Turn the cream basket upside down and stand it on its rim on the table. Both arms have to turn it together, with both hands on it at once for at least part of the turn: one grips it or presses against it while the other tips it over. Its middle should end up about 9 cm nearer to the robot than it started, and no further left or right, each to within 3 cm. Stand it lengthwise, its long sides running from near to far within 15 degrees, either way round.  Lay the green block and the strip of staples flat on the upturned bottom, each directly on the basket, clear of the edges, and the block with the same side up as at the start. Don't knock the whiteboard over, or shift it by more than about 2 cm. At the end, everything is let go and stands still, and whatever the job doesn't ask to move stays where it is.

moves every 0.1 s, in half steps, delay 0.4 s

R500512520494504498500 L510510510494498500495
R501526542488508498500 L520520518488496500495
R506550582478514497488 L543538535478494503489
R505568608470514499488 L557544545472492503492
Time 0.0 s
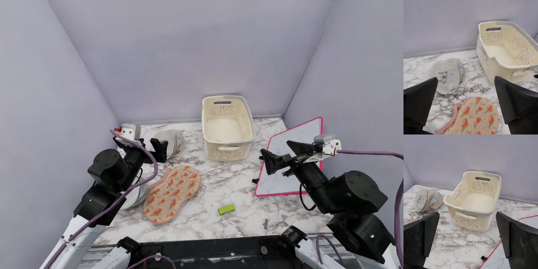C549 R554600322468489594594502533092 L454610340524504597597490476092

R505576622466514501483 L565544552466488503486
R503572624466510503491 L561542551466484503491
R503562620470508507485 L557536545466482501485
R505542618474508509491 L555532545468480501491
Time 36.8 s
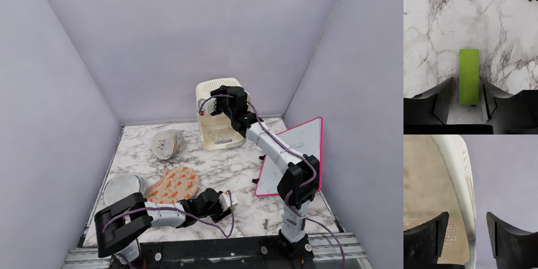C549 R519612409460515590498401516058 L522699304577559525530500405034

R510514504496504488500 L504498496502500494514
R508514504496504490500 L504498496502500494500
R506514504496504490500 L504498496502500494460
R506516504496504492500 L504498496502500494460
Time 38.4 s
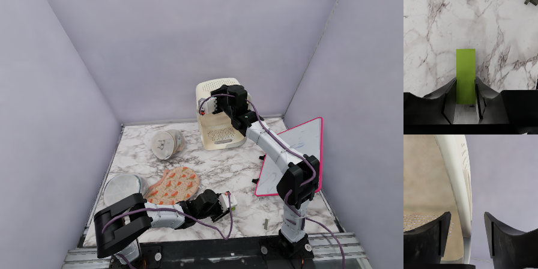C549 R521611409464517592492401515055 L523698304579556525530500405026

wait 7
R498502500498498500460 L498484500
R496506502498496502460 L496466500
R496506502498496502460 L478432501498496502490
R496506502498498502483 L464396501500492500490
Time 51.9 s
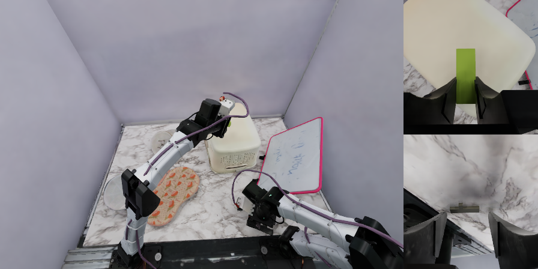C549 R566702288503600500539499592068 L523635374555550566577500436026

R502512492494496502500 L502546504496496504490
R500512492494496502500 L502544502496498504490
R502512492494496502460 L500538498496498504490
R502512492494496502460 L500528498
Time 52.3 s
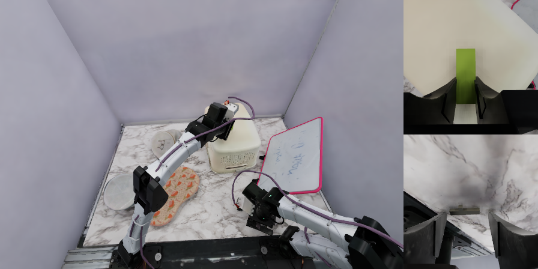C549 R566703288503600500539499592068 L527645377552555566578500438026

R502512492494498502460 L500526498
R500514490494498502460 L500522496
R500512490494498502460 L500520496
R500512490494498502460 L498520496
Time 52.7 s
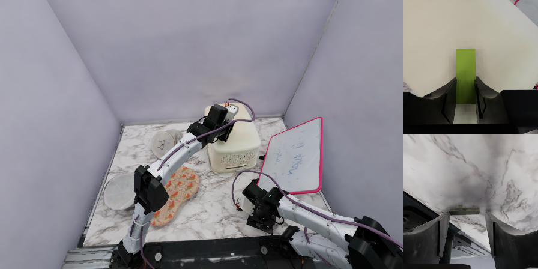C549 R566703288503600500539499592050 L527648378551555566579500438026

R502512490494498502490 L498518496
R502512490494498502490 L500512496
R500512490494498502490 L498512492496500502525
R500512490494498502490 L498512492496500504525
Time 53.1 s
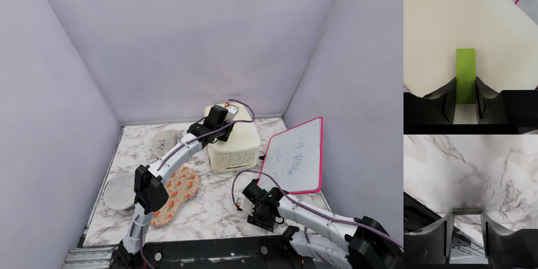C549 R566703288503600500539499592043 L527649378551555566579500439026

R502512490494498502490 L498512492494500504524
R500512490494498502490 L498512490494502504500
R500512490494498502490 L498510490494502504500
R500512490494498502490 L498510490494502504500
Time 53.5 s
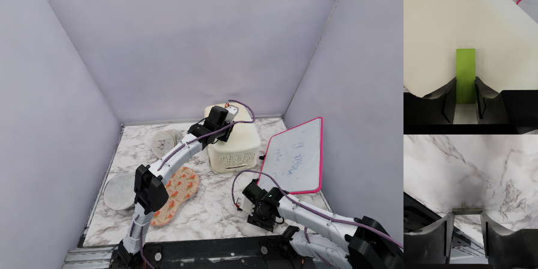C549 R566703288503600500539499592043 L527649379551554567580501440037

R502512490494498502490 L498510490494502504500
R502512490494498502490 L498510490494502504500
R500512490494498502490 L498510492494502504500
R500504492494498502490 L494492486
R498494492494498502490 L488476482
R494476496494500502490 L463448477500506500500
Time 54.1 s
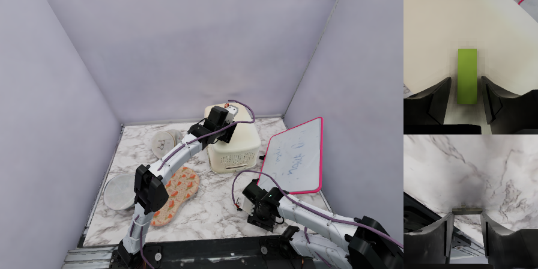C549 R566703288503600500539499592043 L527649379550555567580501440050

R488456500494502502490 L439424475504510496500
R476434511494512502490 L398424488508518494490
R468420519496522502490 L368424507514526488490
R478442509494520500490 L347434532520530484484
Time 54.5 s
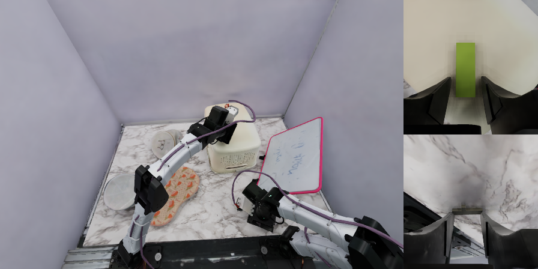C549 R566703288503600500539499592043 L526649376549558565580500440050

R492466496492516498490 L351444546524534479491
R504486484492510496490 L387476545528542479478
R504492486494506498490 L419500536530548479483
R500492492496504500490 L459530529530548481472
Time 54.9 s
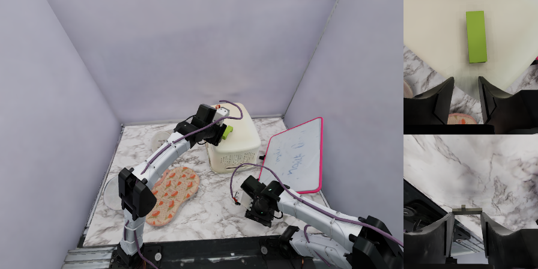C549 R562694292500600501543499590043 L511647371552564557575498434040

R498492496 L483544526532546481482
R498492498 L505510524534536481490
R496494500 L515480528534526483500
R496496502 L515454532534516485500
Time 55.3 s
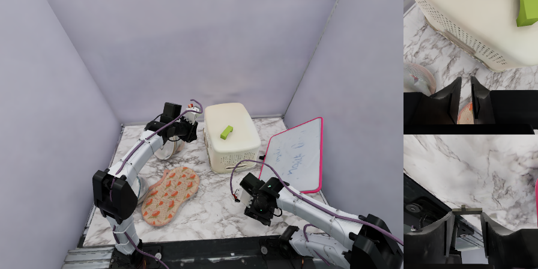C549 R562692291502600499547500588043 L488651375561562550568493427014

L509454534530510487500
L503460530526506489500
L501464528524504491500
L499468526522502493500
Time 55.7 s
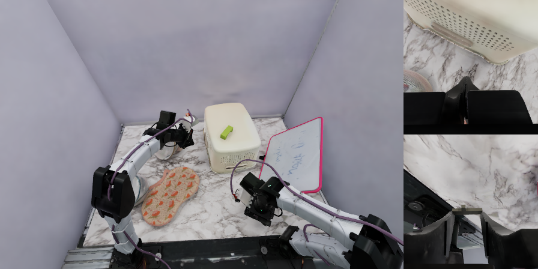C549 R561691291502600498547501588043 L487660374570558541556491417000

L499474522518500494500
L500476514514500496500
L502480510510500496500
L502482504506500498500
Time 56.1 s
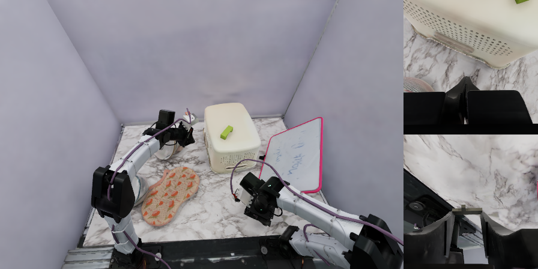C549 R561691291501600498548502588043 L487658376573554542553494416000

L500486502
L500494500
hold
hold
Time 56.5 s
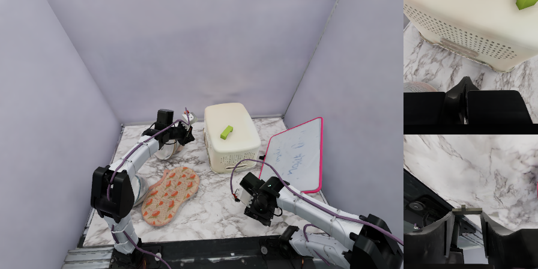C549 R561691291501600498548502588043 L487656378574550545553498415000

hold
R494484516502504500490
R491470534506508500490
R482442566512516502490
R480424586516522504490
R480412600520528506490
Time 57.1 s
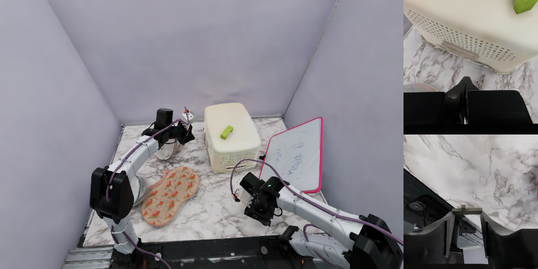C549 R561691291501600498548502588043 L488654378575549545552499415000

R484410602520532506490
R492410600520534508490
R496412600520536510490 L500504500
R498414602520536512490 L500506500
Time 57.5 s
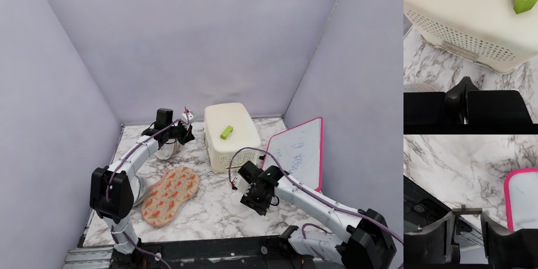C549 R557684299498600502552499585043 L488654378575549545552499415000

R498414604520538514490 L500506500
R497418608520538516490 L500504500
R497422612522538519490 L500504500
R497428616523538521490 L500504500
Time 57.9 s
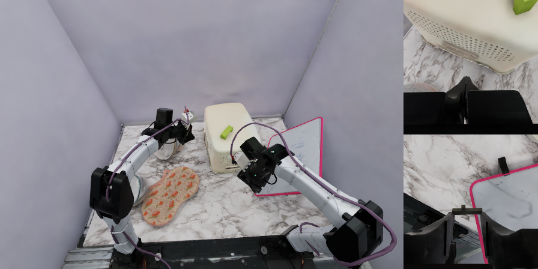C549 R553667319492598517567493574043 L488654378574549545552499415000

R495432620523538523490 L500504500
R491442628523536523490 L500504500
R487452634523536525490 L500504500
R485468634521534524490 L500504500
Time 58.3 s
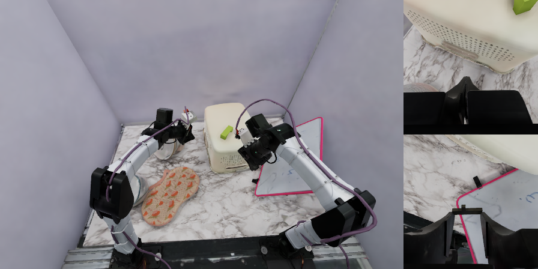C549 R552654338488594531580491559043 L488654378574549545552499415000

R483476634521532524490 L500504500
R485496616514526518490 L500504500
R486512598506520512490 L500504500
R490528568496514506490 L500504500
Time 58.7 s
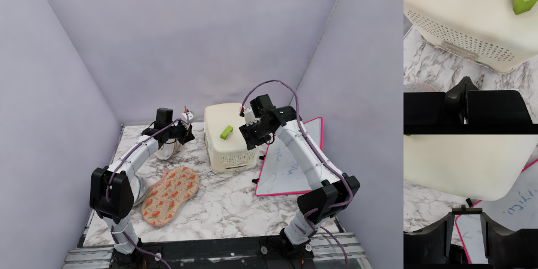C549 R551645357486589543590494543043 L488654378574549545552499415000

R493536548490508502490 L500504500
R498536520488506500490 L500504500
R502526506490504500490 L500504500
R504514500 L500504500
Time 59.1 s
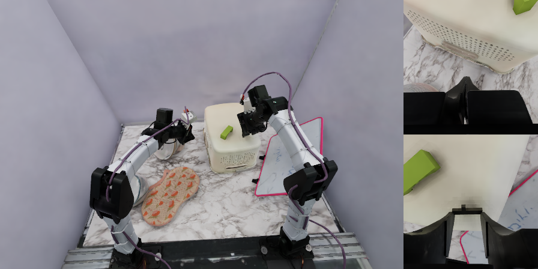C549 R549646374485586548595499531043 L488654378574549545552499415000

R504512500 L500504500
R502512502 L498504500
R502512502 L498504502
R504512502 L500504500
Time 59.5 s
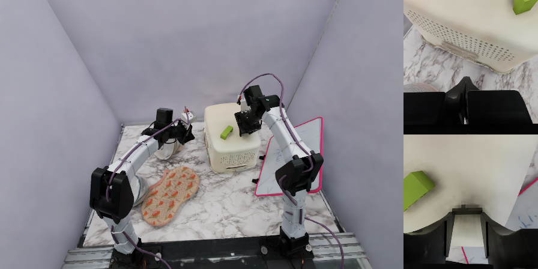C549 R549651378487589544596500530043 L488654378574549545552499415000

R504512502
R504512502500502500521
R502512502498502500521
R502512502498502500520
R506514502
R506514502
R506514500
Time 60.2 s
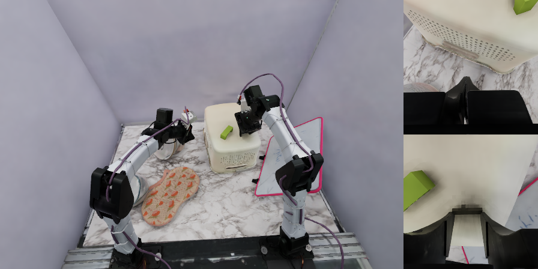C549 R548651378486589544596501530051 L487654378574549545553499415000

R506514500
R506512500
R506514500
R506498498504500500500
R508484496512500504500
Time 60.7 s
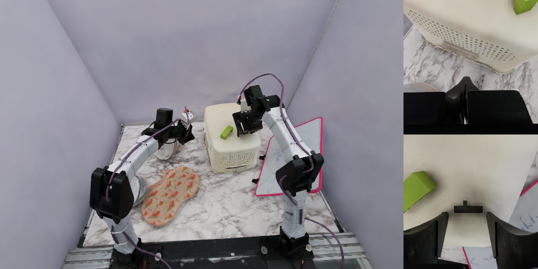C549 R548651378485589544596501530062 L487654378574549545553499415000

R522458499528492509500
R534434503542484513500
R563438523550468517483 L504504504
R579442548561454521483 L510508506
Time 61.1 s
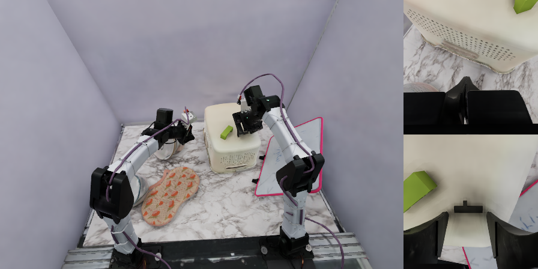C549 R548651378485588544596501530062 L487654378574549545553499415000

R582452574567440522472 L520514510
R578460584571432522484 L528520515
R554476579570428518475 L538522517
R532492569570428516486 L542520517
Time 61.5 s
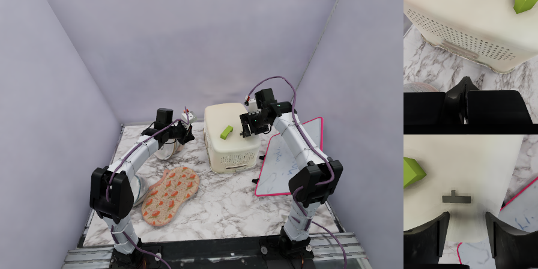C549 R556650377478582552594504533053 L487654378574550545553499415000

R501524554560436513482 L542512519
R483548542552446511491 L543504523506498498500
R475556533546456509484 L543500525508498496500
R477552531544462509490 L545496527508500496500
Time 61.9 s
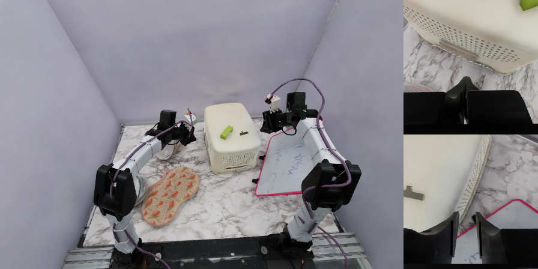C549 R574650385458565564586505551023 L490659379574551544553498415000

R483518530540472505500 L535484525510500496500
R491492528534480503500 L525472523510500496500
R491472522528486499500 L516464518510498494500
R488468516522488499500 L514462516510498494500
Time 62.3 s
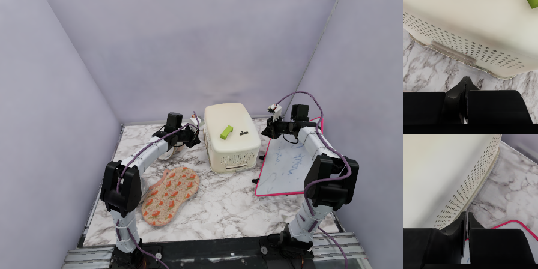C549 R574663388441551562573503568003 L495665380573553543553496415000

R490476510516490500500 L512464516510500494500
R490480506514490500500 L512466514510500496500
R492484506510492500500 L512470512508500496500
R494488504508494500500 L510478508506500496500
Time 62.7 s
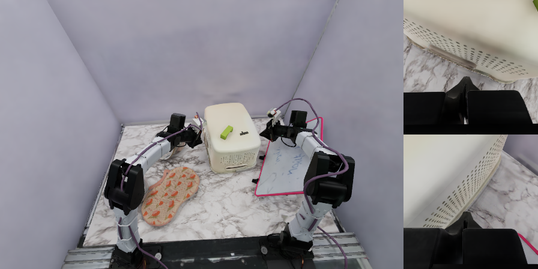C549 R574666391436544563569497572000 L497667381573553544553497415000

R496492502 L506492502
R498494502
hold
L498504498
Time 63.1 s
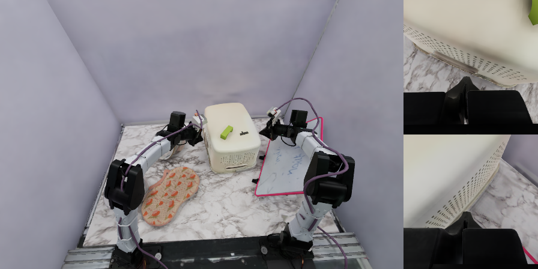C549 R573664392434541563567494574000 L498663383574550546553499415000

L498504498
L498504498
L498504498
L498504498
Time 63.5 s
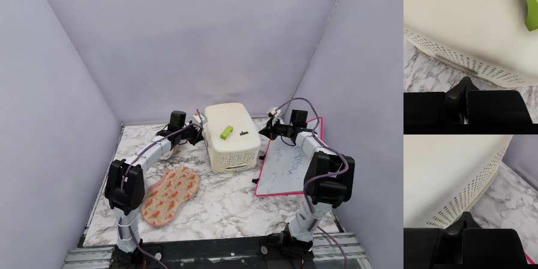C549 R573664392433540563566492575000 L499662383574549546553499415000

L498504498
L498504498
L498504498
L498504498
L498504498
L498504498
L498504498
L498504498
L498504498
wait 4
R488500498 L512498502
R476500497 L522498503
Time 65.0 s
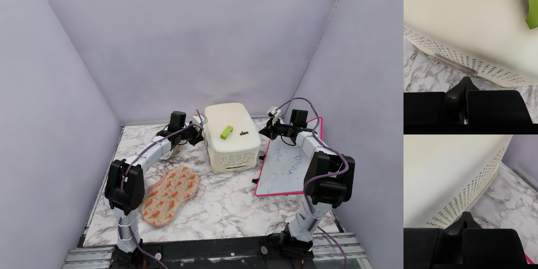C549 R573664392433539563566492575000 L499663383574549546553499415000

R466500495 L532498505
R460500493 L542496507
R458500491 L542494511
R464500489 L538490515
R474494491 L528488513
R478488493 L524490513
R484488492 L518492510
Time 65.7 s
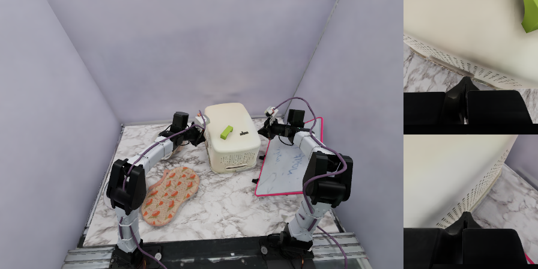C549 R569664392433540562566493575000 L502664382574550545553498415000

R486490490 L516492508
R484492482 L514492500
R481492476 L512490494
R479492468 L510492484
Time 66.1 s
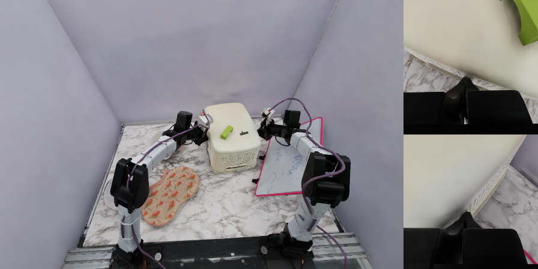C549 R566665392433541562566494575000 L505664383574550546553499415000

R475490463 L507490474
R471492457 L503490464
R469492453 L501476458
R469494455 L499454466508502496500
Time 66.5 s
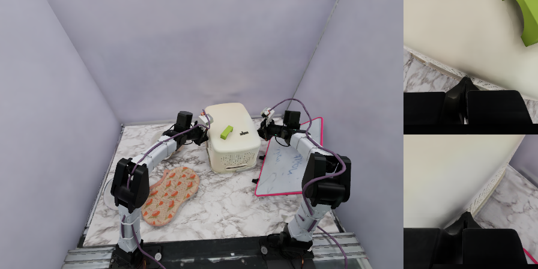C549 R567665392435541563567493574000 L505664384573550546554499416000

R469494459 L499444472512502494500
R471496467 L502446480512500494500
R473496469 L504458482510500496500
R475498475 L506466488508500496500
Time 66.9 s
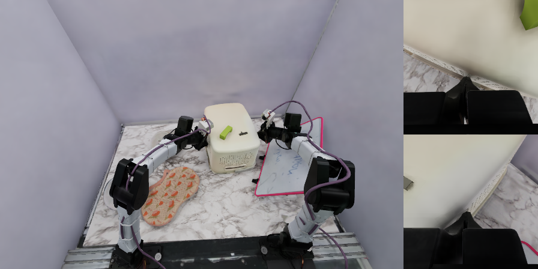C549 R566664388435541564568492573000 L504670379572554543554496416000

R477498479 L506468492506500498500
R478498483500494502500 L508468494506502496500
R478498483500494502500 L508466494506502496500
R478500483500494502500 L508466494506502496500
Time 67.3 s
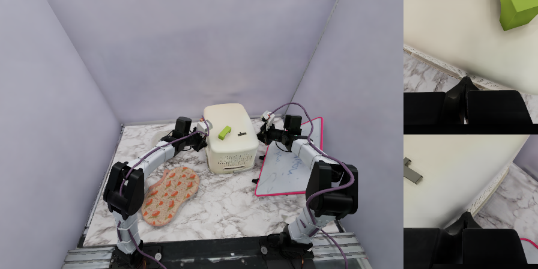C549 R565664384436541564568492573000 L503667376573552545553498416000

R478498483500494502500 L508466494506502496500
R478500485500494504500 L508466494506502496500
R480500486500494504500 L508470494504502496500
R482500490500494504500 L510478494
R484500492498494504500 L510490496
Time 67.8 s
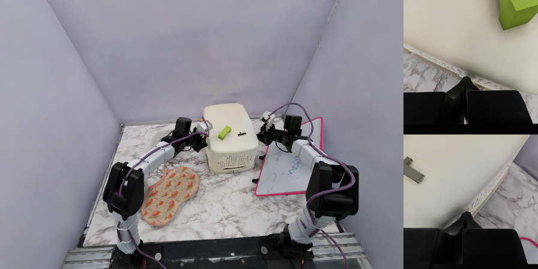C549 R564664384436541565568491573000 L503667376573552545554498416000

R484500494498494504500 L512496496
R486500494498494504500 L512496496
R486500494498496504500 L512496496
R486500494498496504500 L512496496
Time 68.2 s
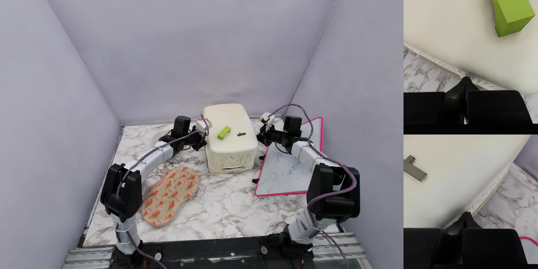C549 R564663383436541565568490573000 L502664376572550547555499416000

R486500494498496504500 L510496496
R478500491498494504500 L518496496
R470500489498494504500 L528496495
R466500487498494504500 L532496495
R460500485498494504500 L538496495
R462500485496492504500 L538496495
R462500485496490506500 L538496495502506496500
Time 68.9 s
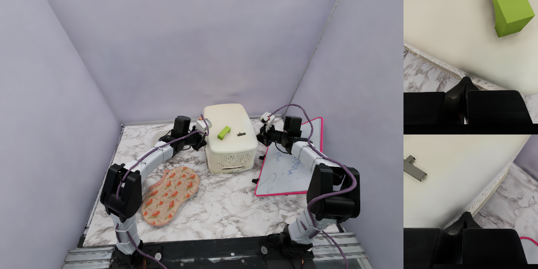C549 R564663383436541565568490572000 L502663376572550547555499416000

R462500485496490506500 L536496495502506496500
R462500485494488508500 L536496495502508496500
R462500481494488508500 L538496489502508496500
R461500475494488508500 L538496485502508496500
